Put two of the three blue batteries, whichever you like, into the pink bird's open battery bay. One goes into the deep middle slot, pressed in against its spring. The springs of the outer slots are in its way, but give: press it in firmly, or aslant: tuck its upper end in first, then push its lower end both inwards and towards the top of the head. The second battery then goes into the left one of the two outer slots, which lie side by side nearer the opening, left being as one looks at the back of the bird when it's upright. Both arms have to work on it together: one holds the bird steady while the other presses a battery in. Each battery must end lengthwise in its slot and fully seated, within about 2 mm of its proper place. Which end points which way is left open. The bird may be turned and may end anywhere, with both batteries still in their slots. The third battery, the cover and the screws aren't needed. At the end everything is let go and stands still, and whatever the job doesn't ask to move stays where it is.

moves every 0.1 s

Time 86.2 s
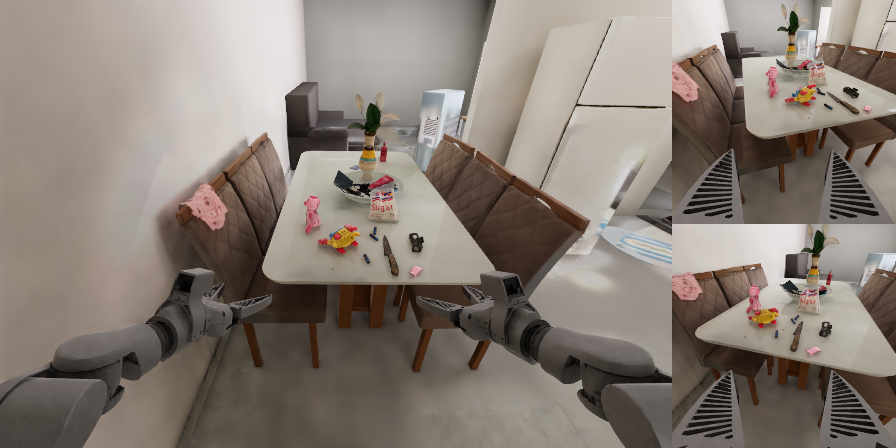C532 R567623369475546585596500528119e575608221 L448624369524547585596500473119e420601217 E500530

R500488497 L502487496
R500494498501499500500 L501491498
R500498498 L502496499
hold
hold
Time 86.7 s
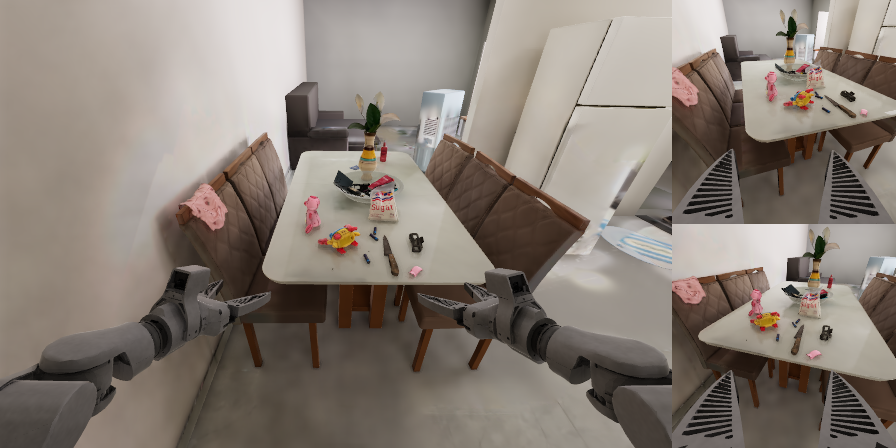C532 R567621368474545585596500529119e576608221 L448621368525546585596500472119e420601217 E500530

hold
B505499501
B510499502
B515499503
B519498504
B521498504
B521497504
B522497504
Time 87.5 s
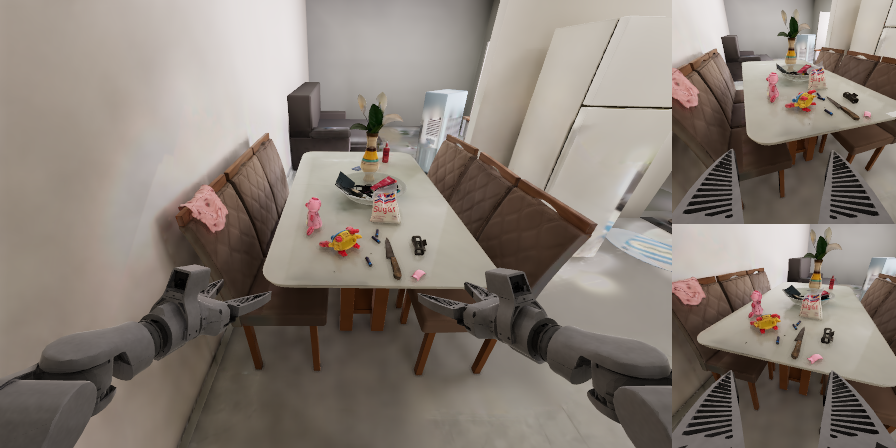C532 R561623366474545585596500529119e570610219 L442623367525546585596500472119e413603215 E500530

B522497504
B522497504
B522497505
B522497505
B522497505
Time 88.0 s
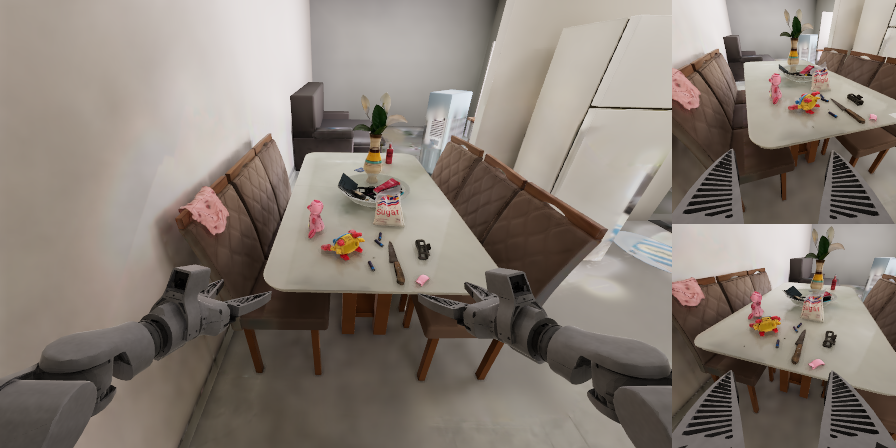C532 R565620372473545585595500530119e575607224 L446620372525546585596500472119e418601220 E500530

B522497504
B522497504
B522497504
B522497504
B521497504
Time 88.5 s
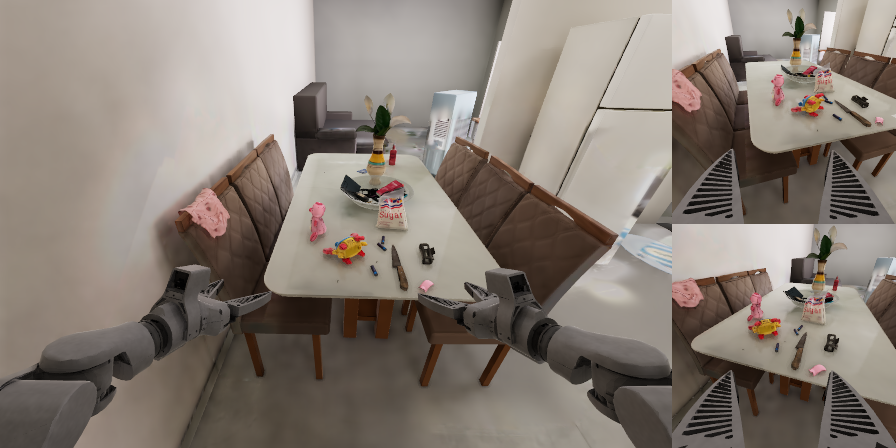C532 R564620370473545585595500531119e575607222 L445620369524546585596500473119e419600217 E500530

B521497504
B521497505
B522497505
B522497505
B522497504
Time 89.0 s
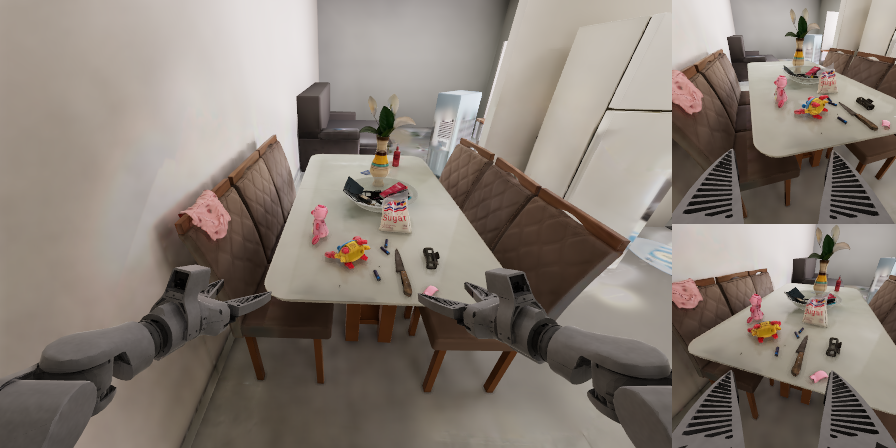C532 R562621372474545586596500529119e571608225 L444621373526546585596500471119e414601222 E500530

B522497504
B522497504
B522497504
B522497505
B522497505
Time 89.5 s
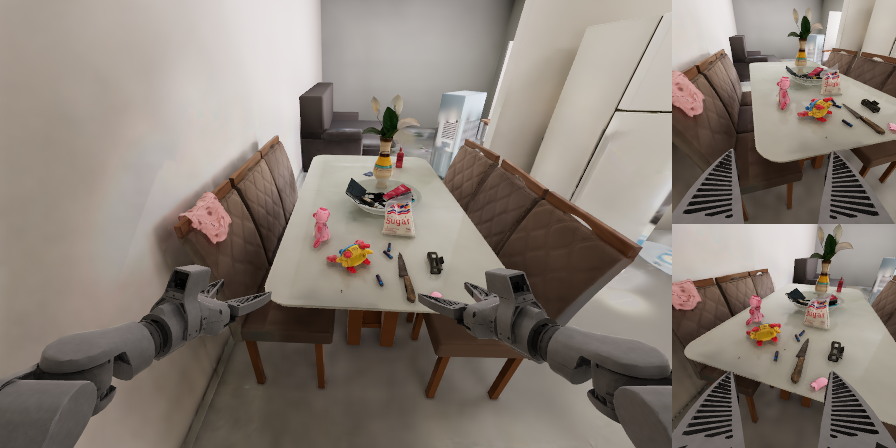C532 R567619370474545585596500529119e576606222 L448619371526546585596500471119e419599219 E500530

B522496504
B522496504
B522496504
B522497505
B522497504
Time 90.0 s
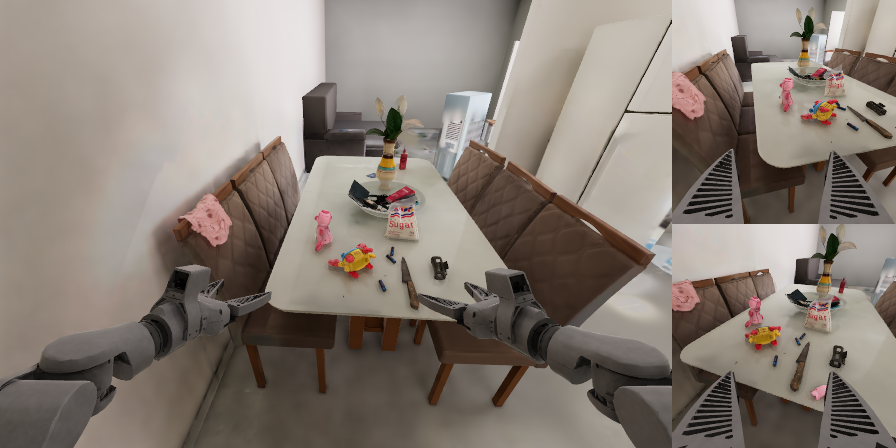C532 R566621369474545585596500529119e576608222 L448621370525546585596500472119e419601218 E500530

B521497504
B521497504
B521497505
B522497505
B522497505
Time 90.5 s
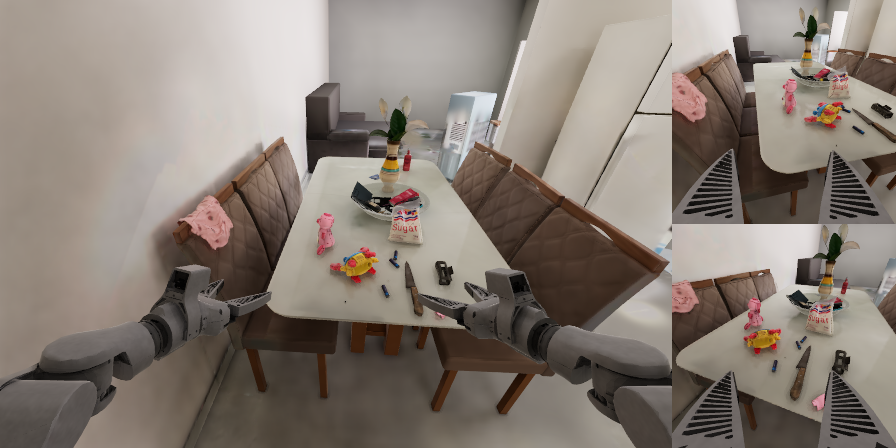C532 R564621367473545585595500530119e574608219 L445621366524546585596500473119e418601214 E500530

B522497504
B522497504
B522497504
B522497504
B522497505
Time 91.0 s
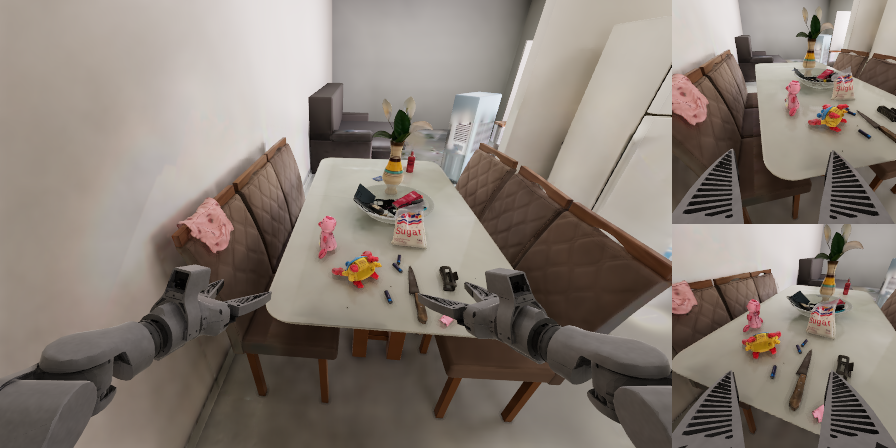C532 R563622370473545585595500530119e574609222 L445622370525546585596500472119e417602218 E500530

B522497505
B522497505
B522497504
B522497504
B521497504
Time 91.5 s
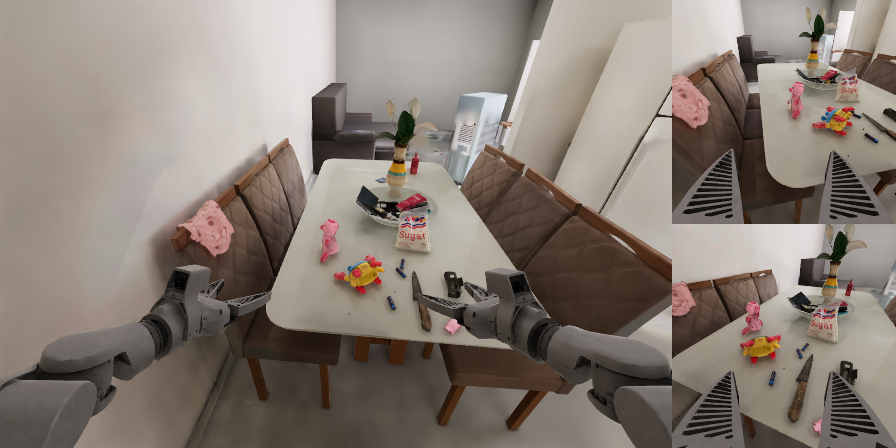C532 R564621370474545585596500529119e573608222 L445621370526546585596500471119e416601219 E500530

B521497504
B521497505
B522497505
B522497504
B522497504
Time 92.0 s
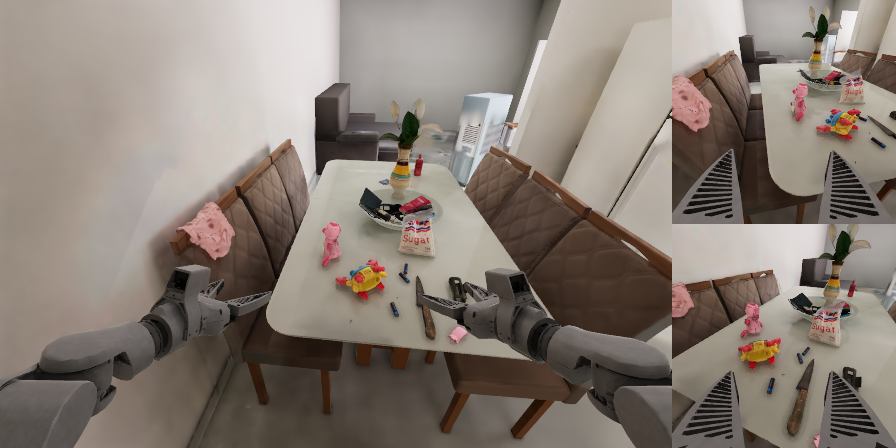C532 R566619370475545586596500529119e574606222 L447619372526546585596500471119e417599220 E500530

B522497504
B522497504
B522497505
B522497505
B522497505
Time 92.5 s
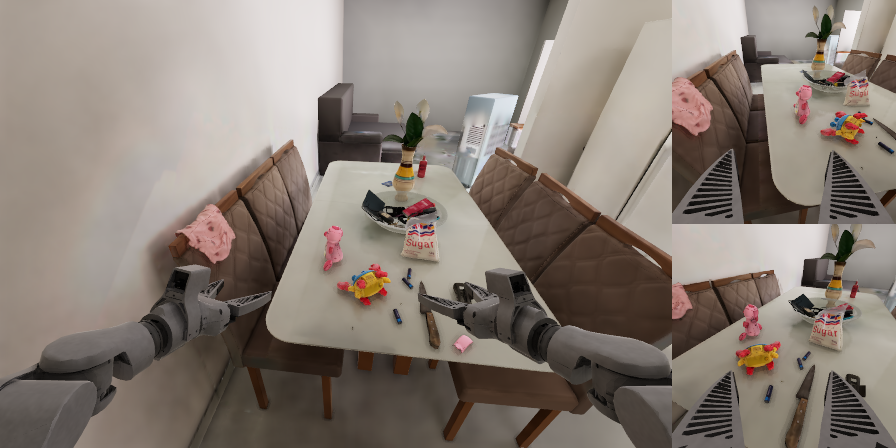C532 R565620370474545585595500530119e574608223 L446620370525546585596500472119e418601218 E500530

B522498504
B522498504
B521498504
B522498505
B522498504
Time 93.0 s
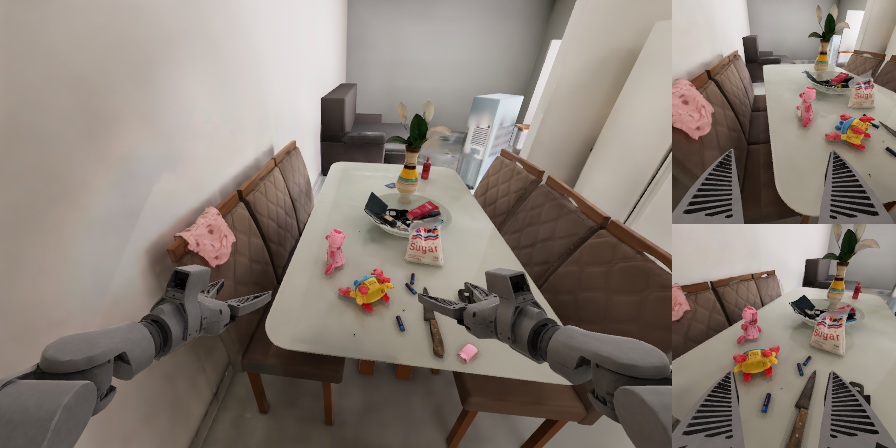C532 R568618369473545585595500530119e578605221 L449618368524546585596500473119e422598216 E500530

B522498504
B522498505
B522499504
B522499504
B522499504
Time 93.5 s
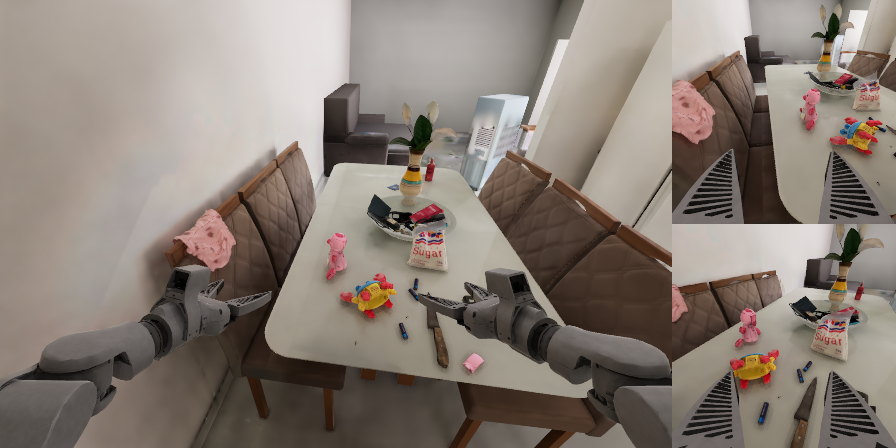C531 R569622371474545586596500529119e577609223 L451622372526546585596500471119e421602221 E500530

B522499504
B522499505
B522499505
B522499505
B522499504
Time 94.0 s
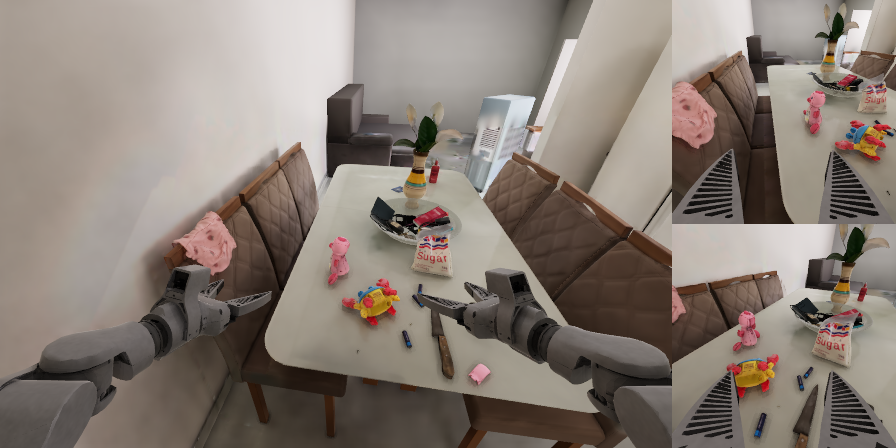C532 R568620374475545586596500529119e576607226 L449620375526546585596500471119e419600223 E500530

B522499504
B522499504
B522499504
B522499504
B522499504
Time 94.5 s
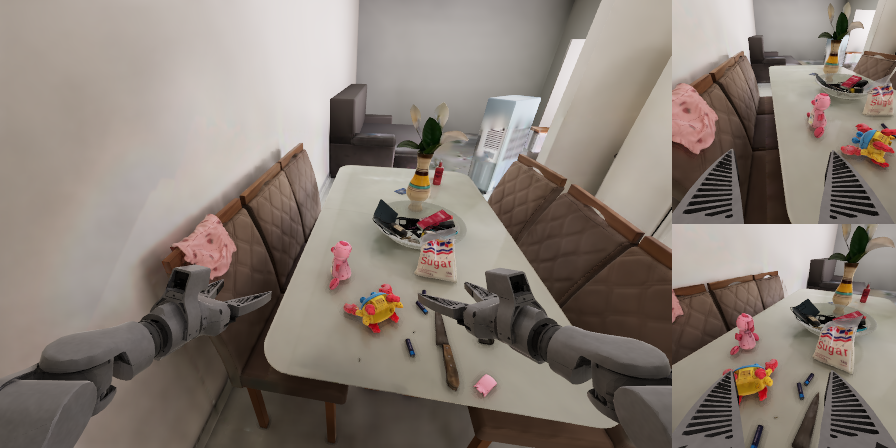C532 R566621369473545585595500530119e576608222 L448621369525546585596500472119e420601217 E500530

B522499505
B522499505
B522499505
B522499504
B522499504
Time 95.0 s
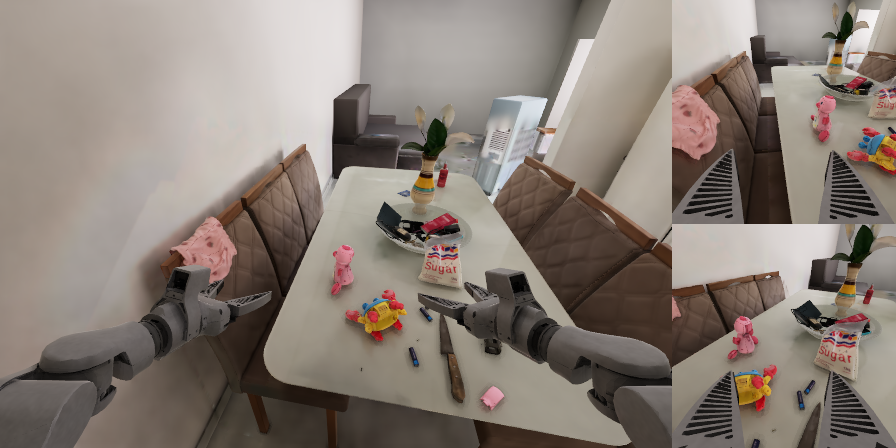C532 R565621368474545585596500530119e575608221 L447621369525546585596500472119e419601217 E500530

B522499504
B522500504
B522500504
B522500505
B522499505
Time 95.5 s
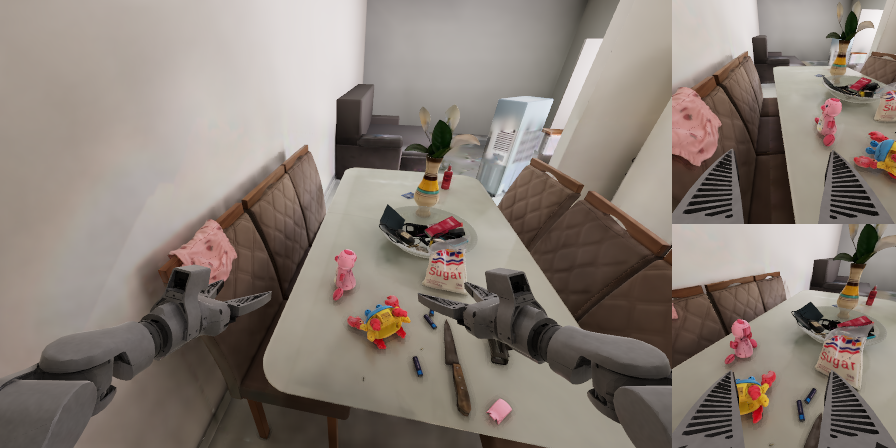C531 R567614370476545586596500527119e573601222 L449614373527546585595500469119e417595222 E500530

B522499505
B522499504
B522499504
B522499504
B522499504
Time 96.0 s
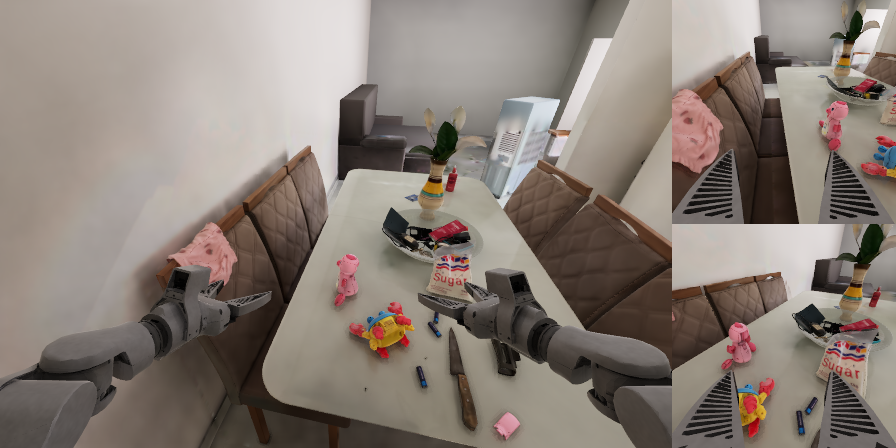C532 R567620370474545585596500529119e576607222 L448620371526546585596500471119e419600219 E500530

B522499504
B522499504
B522499505
B522499505
B522499505
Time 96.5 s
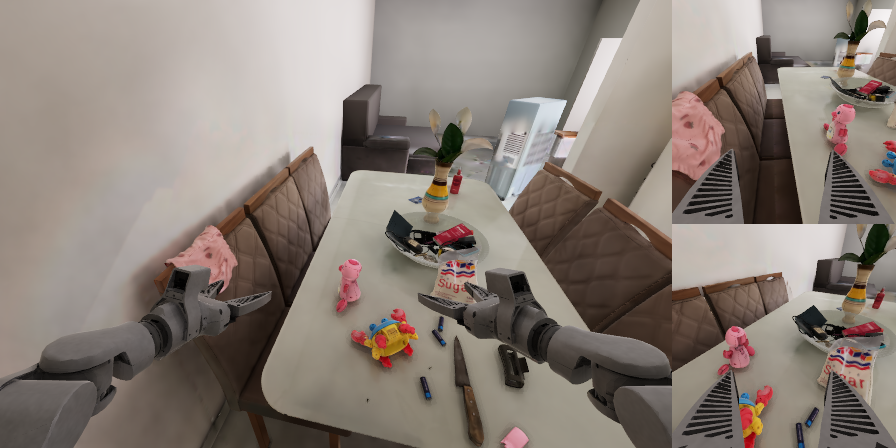C532 R567624370474545585596500529119e577611222 L449624370525546585596500472119e420604218 E500530

B522499504
B522499504
B522499504
B522499504
B522499504
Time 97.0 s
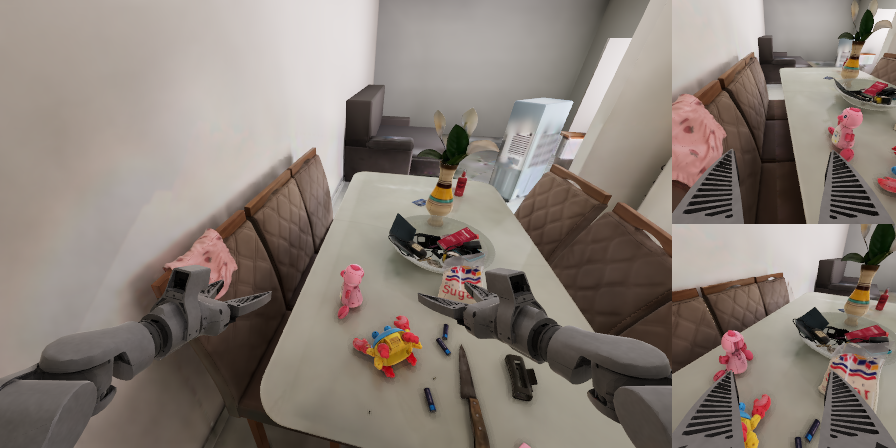C531 R564619371474545585596500529119e572606223 L445619371525546585596500471119e416600220 E500530

B522499505
B522499505
B522499504
B522499504
B522499504
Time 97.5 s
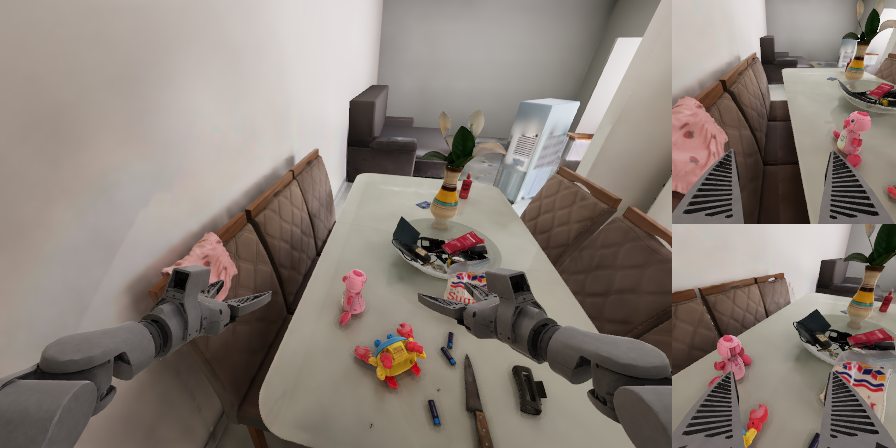C532 R564621368475545586596500528119e572608220 L446621369526546585596500471119e415601218 E500530

B522499505
B522499505
B523499505
B523499504
B523499504
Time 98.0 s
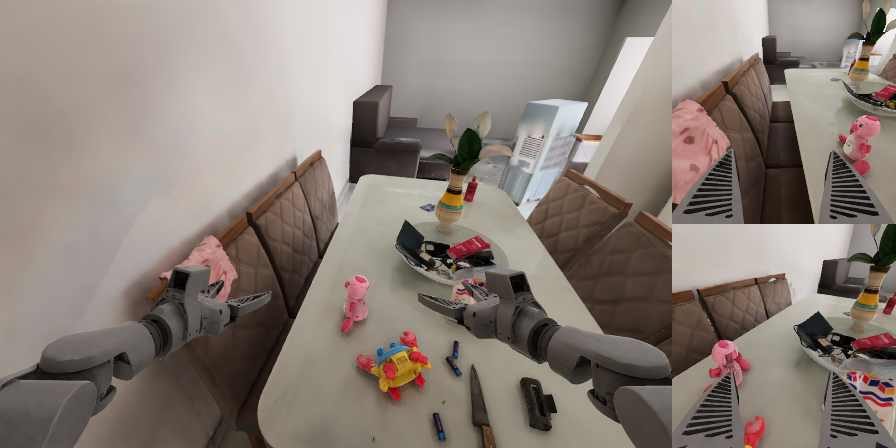C531 R565618372474545585595500530119e574605224 L446618372525546585596500472119e418598220 E500530

B522499504
B522499504
B522499504
B522499505
B522499505
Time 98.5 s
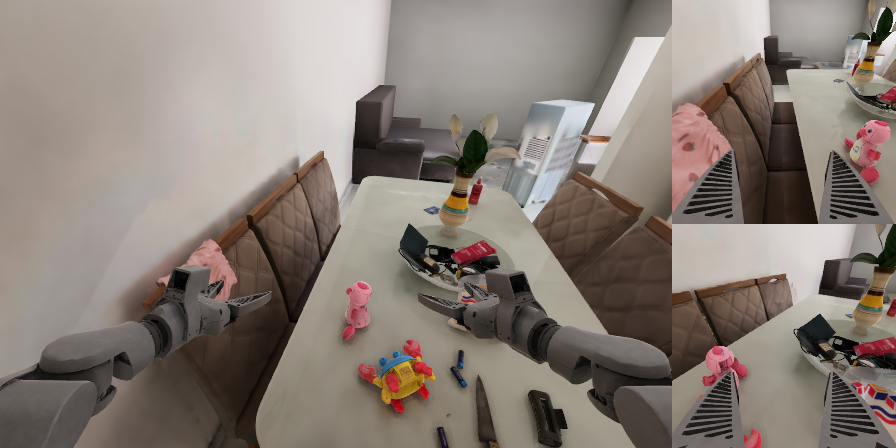C532 R564622368475545586596500529119e572609220 L446622369526546585596500471119e416602217 E500530

B517499503
B512500502
B508500501
hold
hold
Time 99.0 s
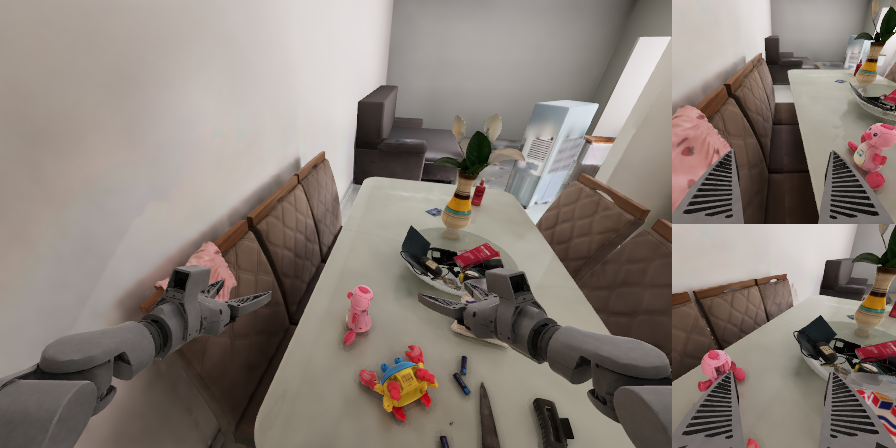C532 R565622368474545586596500529119e574609220 L447622369526546585596500471119e417602217 E500530

hold
hold
L503500500500503500500
L507500501500505500500
L513498504500509500500
L521497506500514500500
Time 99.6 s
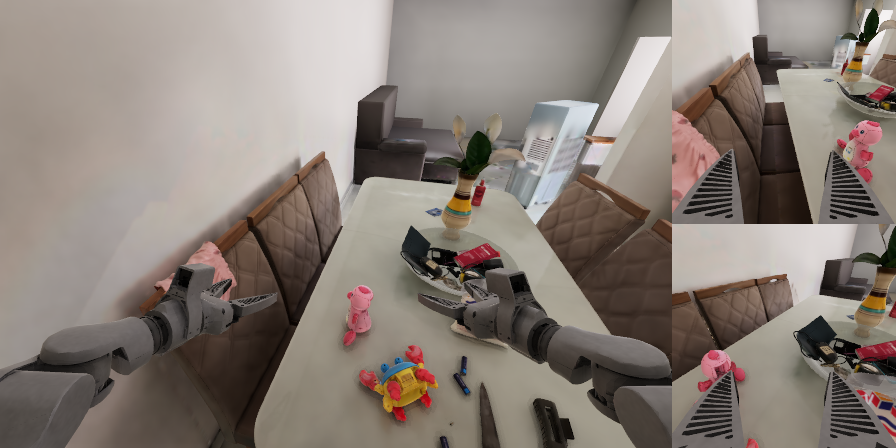C532 R565622368474545586596500529119e574609220 L452622369535546581592499461119e413600221 E500530

L528496509500520502500
L534495510499524502500
L538493511498527504500
L538492513497528505500
L536491515497528507495
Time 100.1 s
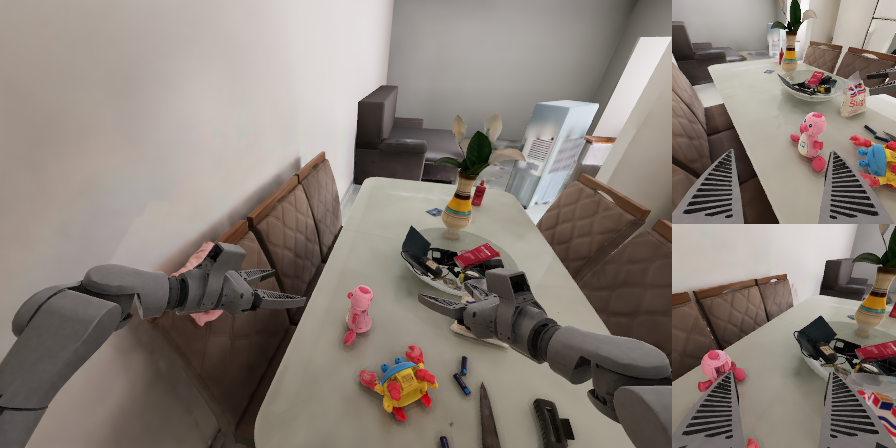C532 R565622368474545586596500529119e574609220 L475622371566553553564497423118e398589247 E500530

L534489518497527509495
L532487520497526512500
L529484522498526513500
L527481525500525516500
L528479526501524519500e531432585
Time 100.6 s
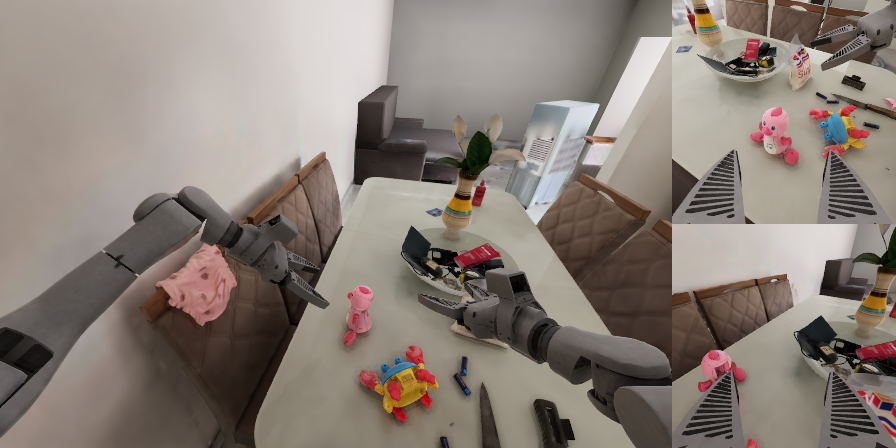C532 R565622368474545586596500529119e574609220 L495625372568573510519496402114e401565288 E500530

L531478525502523521500e543423579
L530477527504522524500
L532478526506522524495
L535476524507521522495e588411540
L532481521508518518500
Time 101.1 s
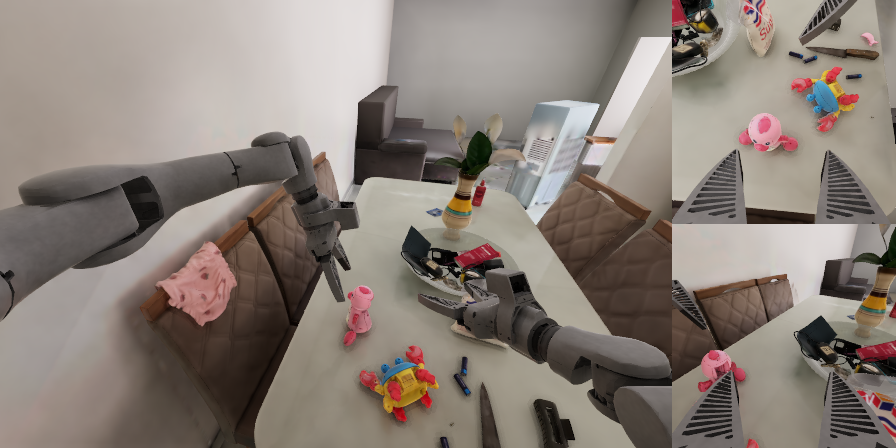C532 R565622368474545586596500529119e574609220 L508624378532594491482497402109e432528318 E500530

L531483520509516515500
L524496507505511510500
L520498505504508506500
L510504501502504504500e527492497
L508503500
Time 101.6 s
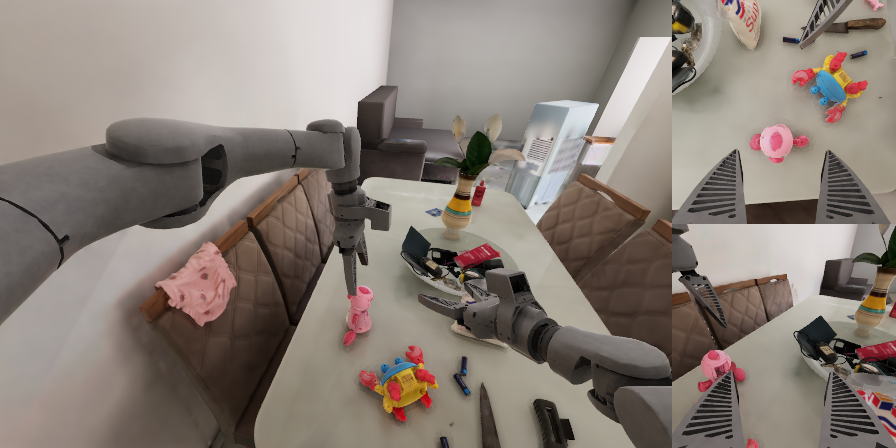C532 R565622368474545586596500529119e574609220 L517625381516598494468499405109e456518319 E500530

L504498504
L501499502
hold
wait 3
L501504501
L502508501
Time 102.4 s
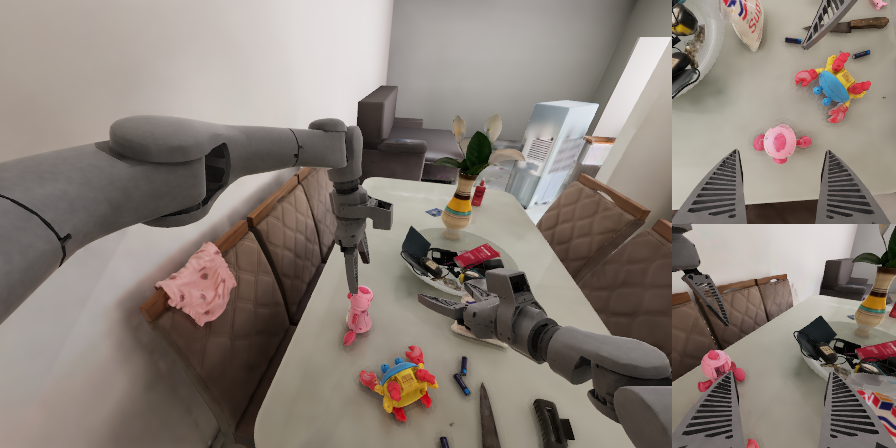C532 R565622368474545586596500529119e574609220 L517625382516599495467501406109e457518319 E500530

L503519501500500500496
L504527502500500500495
L505535501499500500492e520516498
L506538499499500500495e523518497
L508529498500500500494
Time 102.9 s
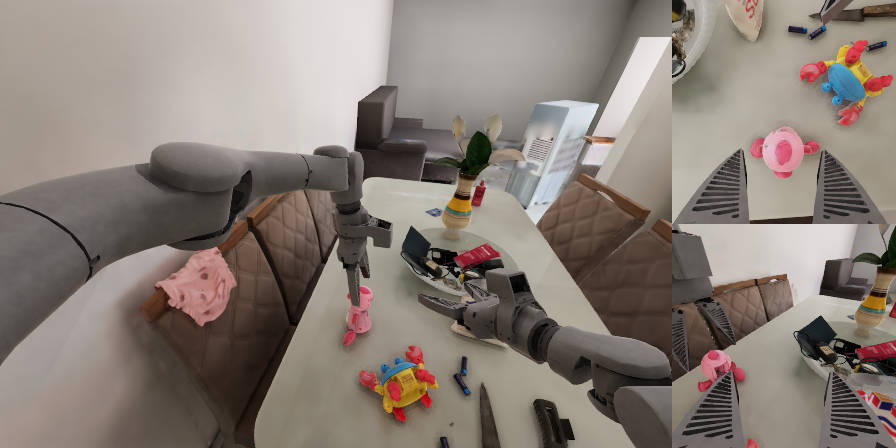C532 R565622368474545586596500529119e574609220 L519639383517598495468500405098e464525318 E500530

L506524497
L504519497500500500493
L502517498500500500495
L500512499500500500493
L500509499500500500495
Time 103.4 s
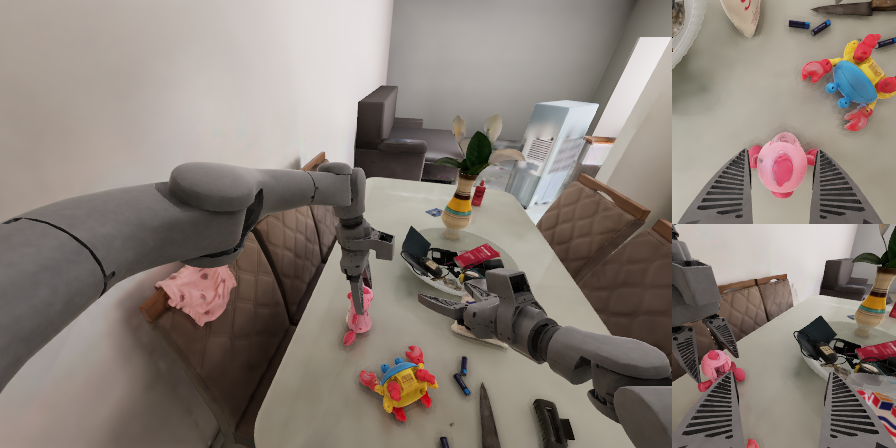C532 R565622368474545586596500529119e574609220 L521646382517598494468500405086e468530317 E500530

L500505500500500501460e508501498
L499503500500500501460e508499498
L501499500500501500460
L501499500500501500460
L501500500500500500460
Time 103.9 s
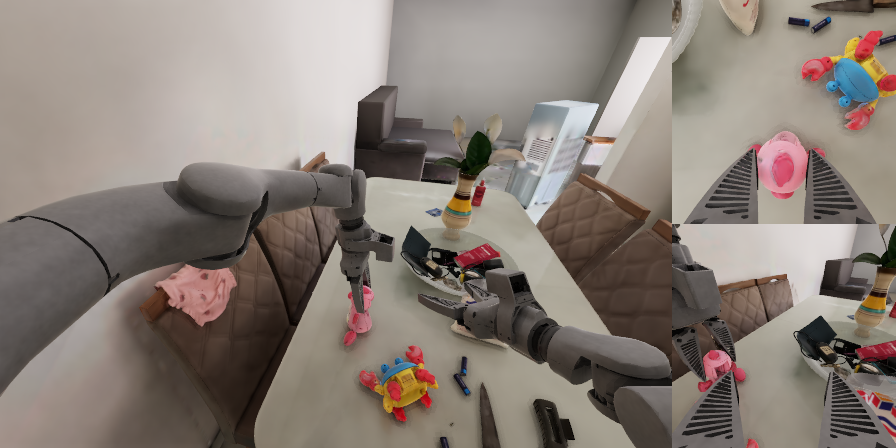C532 R565622368474545586596500529119e574609220 L521647382517598494468500405067e469530317 E500530

hold
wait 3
L499496499
L499492499500499499490
L497487499499495494490
L493486497497491490490
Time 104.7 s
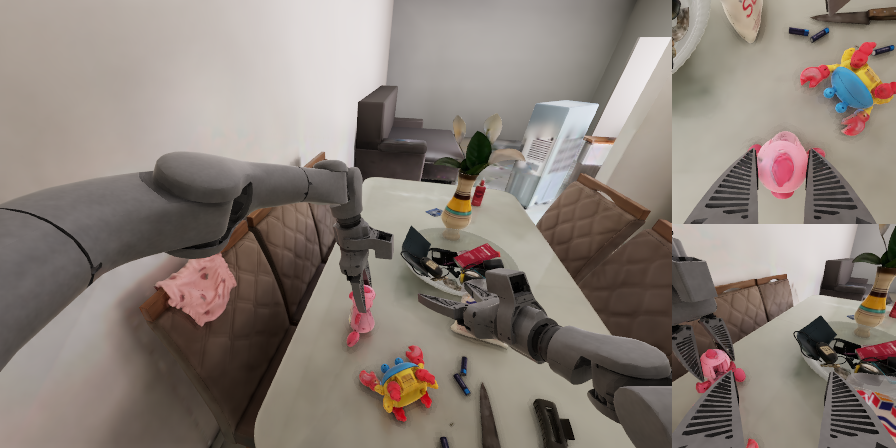C532 R565622368474545586596500529119e574609220 L522644380522597494472500404067e460528318 E500530

L485490494496485484490
L482494492496482479490
L475501489497479476490
L473507486497476474490
L471511483499476473490
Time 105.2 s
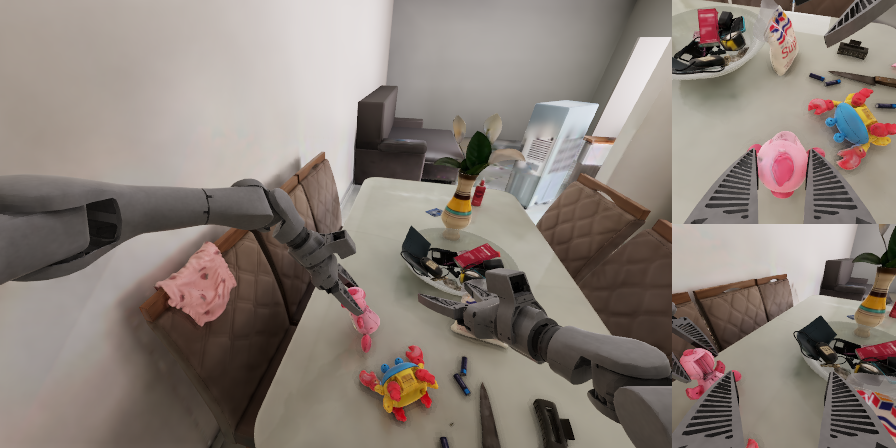C532 R565622368474545586596500529119e574609219 L515642376561579505506502400067e418533312 E500530

L473512483502477472490
R502503496 L475513482503478474490
R503505492499500500500 L477514482504479476490
R508513482497500499494 L482514484505484482490
R511518474496500499494 L485515485504488486490
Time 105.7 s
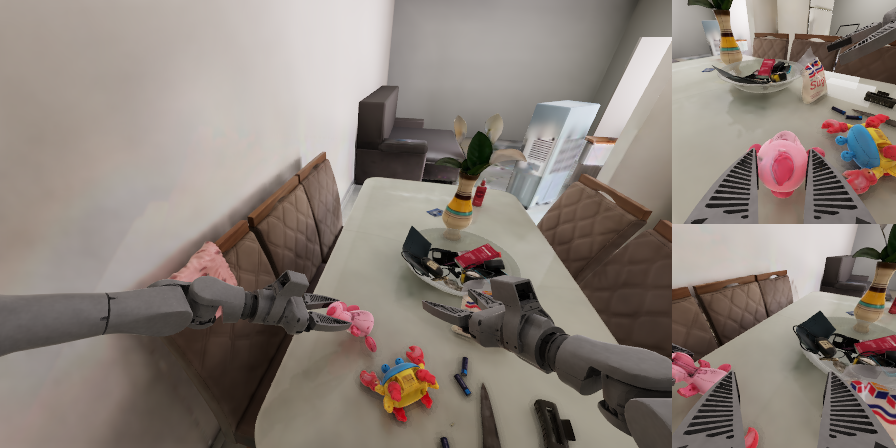C532 R568625363475547584596499529114e574607215 L506647370580548535540501408067e394550291 E500530

R513524467496500499480 L489517489502494492490
R514528463495500499483 L489521491
R515531460494500499476 L488518494
R515531461494501499484 L488516493
R515533461494501499477 L486519491
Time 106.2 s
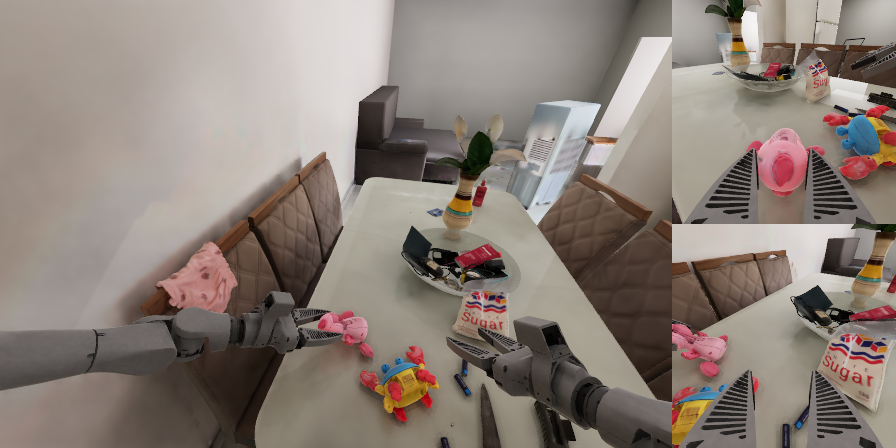C532 R575638345476554580596500529072e574600198 L500654367582543539543500410067e393557288 E500530

R516533461495500498484 L485521491
R515533464495500498476 L486522491
R514533467495501499484 L487521491
R510527477497501499482 L489520492
R507522485498500499490 L491519493
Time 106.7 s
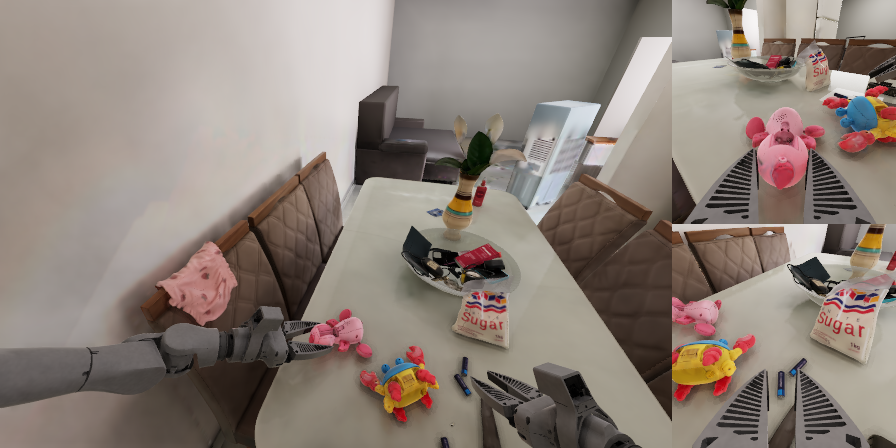C532 R582653331478560577596499528034e572593187 L494663364581543539543500410066e394561287 E500530

R503515492499500500495 L494514494
R500510496 L496510495e500507495
R498505498 L498506496e499505495
R498502499 L499506495
L499504496
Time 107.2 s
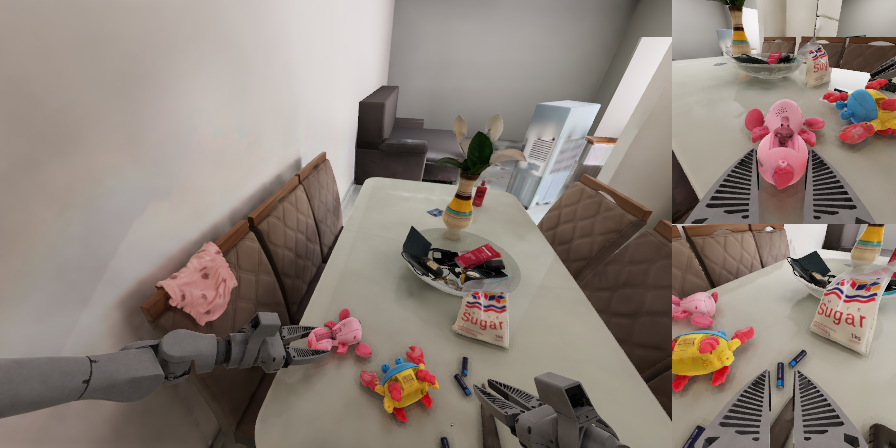C532 R582656329478561576596500528031e572592186 L492665363581543539543500410066e395563286 E500530

L499503498
L499502498
hold
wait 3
R499504503
R498507506
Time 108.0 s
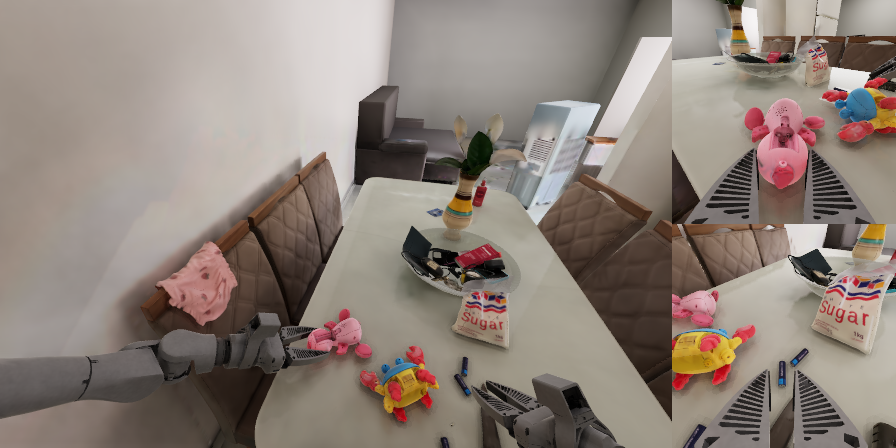C532 R582658329478561576596500528031e572593187 L492666363581544539543500410066e395563286 E500530

R497514514
R495521519
R497521516
R500519511500501500500
R501515506
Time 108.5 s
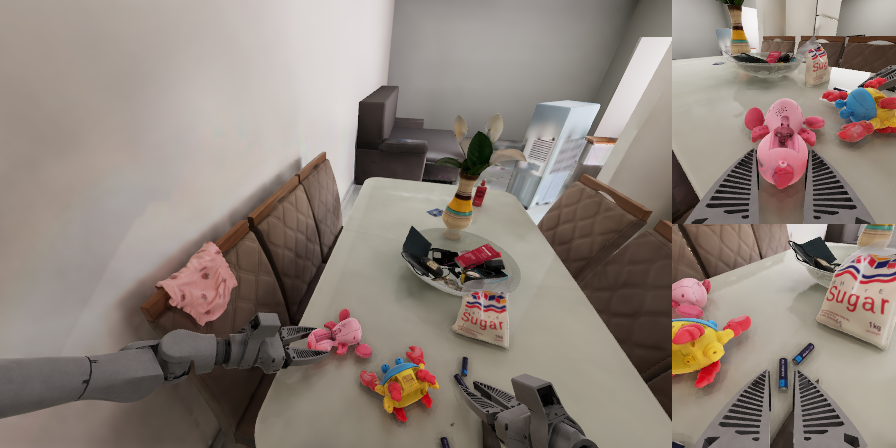C532 R580668335478561576596500527031e571597192 L492666363581544539543500410066e395563286 E500530

R501511503
R501508502500500499495
R501506502500500499494
R501502502501500500471
R501500502501500500474
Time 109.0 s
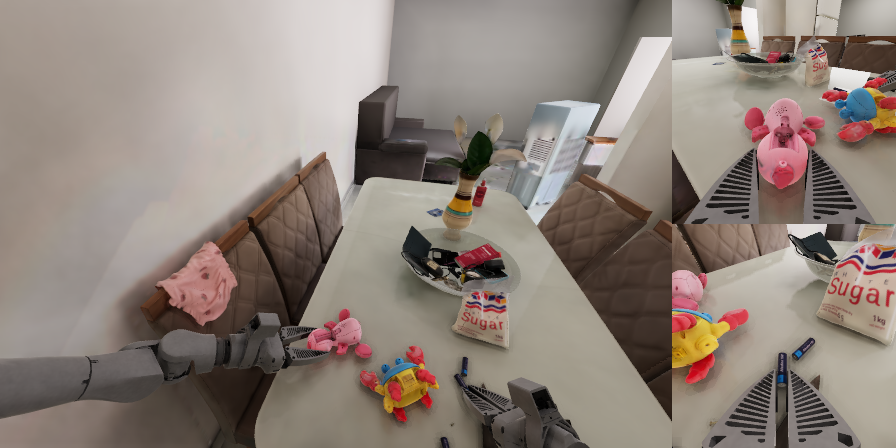C532 R580671335479561576596499527012e571597193 L492666363581544539543500410066e395563286 E500530

R500500501500500500488
R500500501500500500488
R500500501500500500488
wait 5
R500497500500499500490
R500493500500497500490
R499484501500494500490
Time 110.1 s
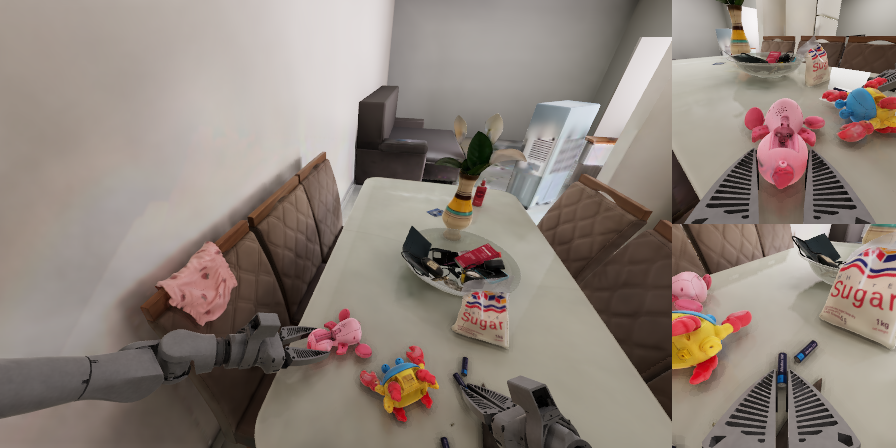C532 R579670335476561575595500531012e574598194 L492666363581544539543500410066e395563286 E500530

R499477502500491500490
R495470506500486500490
R491465510500483500490
R484464518501478499490
R477465523501475499490
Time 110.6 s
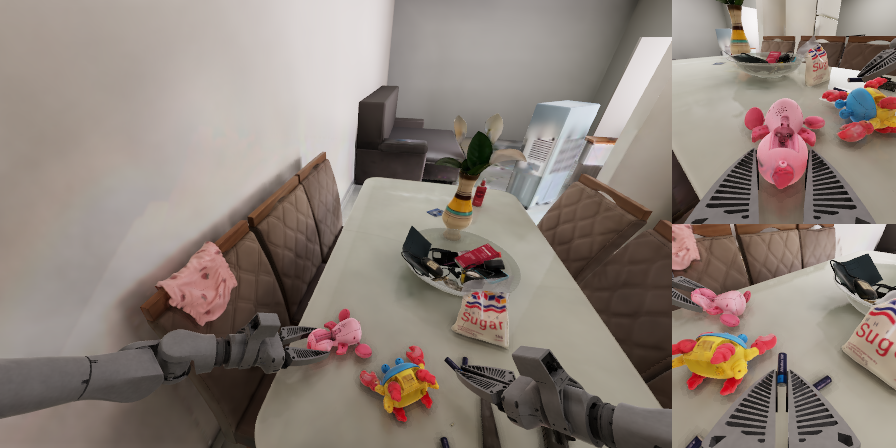C532 R572655339454562564581501558012e590597204 L492666363581544539543500410066e395563286 E500530

R474470530502475498490
R471476535502476498490
R466481536502476498490
R467482538502476498490
R465482537502476497490
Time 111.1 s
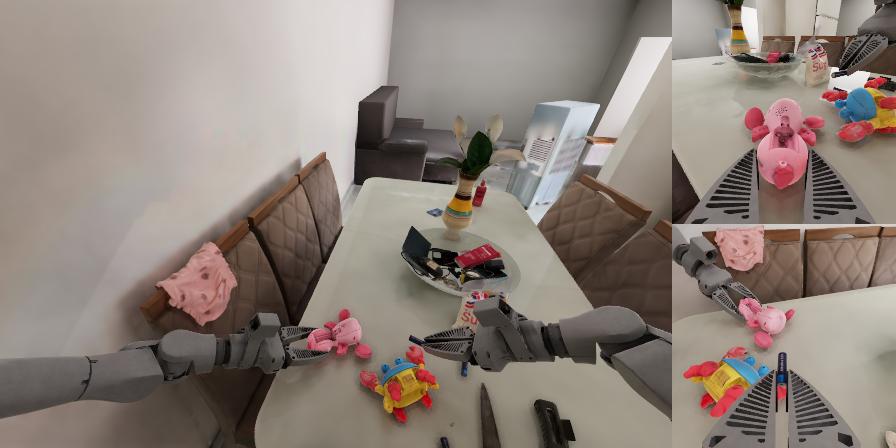C532 R553649352432563537548501587012e606597236 L492666363581544539543500410066e395563286 E500530

R465481537502477495490
R464481533502477493490e511477577
R463480532503477492490e503474576
R467480530504478489490
R461480527504479488490
